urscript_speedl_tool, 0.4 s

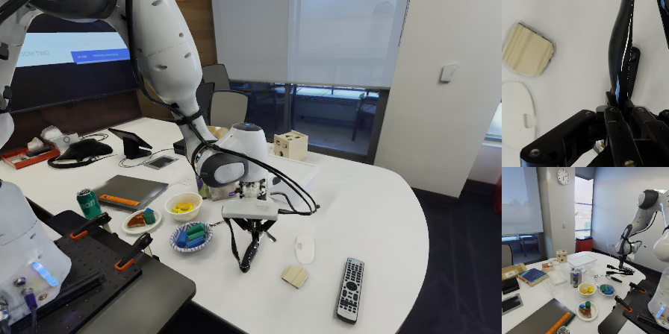R -7 522 553, 2 100 0, -99 2 17, 9. Camera 642, -2 46 89, 100 4 0

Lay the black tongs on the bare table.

speedl(in_tool([0.225, -0.109, 0.015, 0.00, 0.00, -0.91]), a=5)
rq_move(255)
